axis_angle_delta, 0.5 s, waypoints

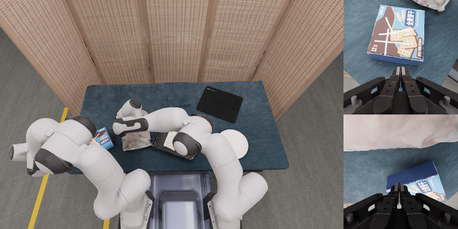R 430 436 97, -6 57 -82, -100 -7 2, 2. L 267 650 100, 33 -43 -84, -77 -64 3, 1. Camera -126 28 1239, 50 2 -86, 3 -100 -1

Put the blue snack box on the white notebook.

right position: 0.4 0.9 -0.5; rotation: -0.07 -0.94 0.33 1.2; gripper: 0.1
left position: 0.9 1.0 -0.5; rotation: -0.32 -0.90 -0.31 2.1; gripper: 0.0
